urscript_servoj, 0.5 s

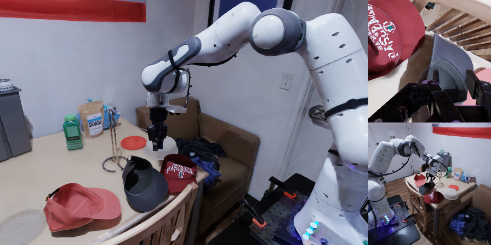R joints 13 37 2 -95 16 115 -25, 573 211 215, -33 19 -92, -43 84 33, 40. Camera -54 625 691, 68 -59 -43, -63 -77 7
servoj([0.2192, 0.6461, 0.0367, -1.6574, 0.2839, 2.0025, -0.4335])
rq_move(139)

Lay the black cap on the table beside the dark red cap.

servoj([0.2194, 0.6422, 0.0343, -1.6599, 0.2900, 2.0014, -0.4387])
rq_move(141)
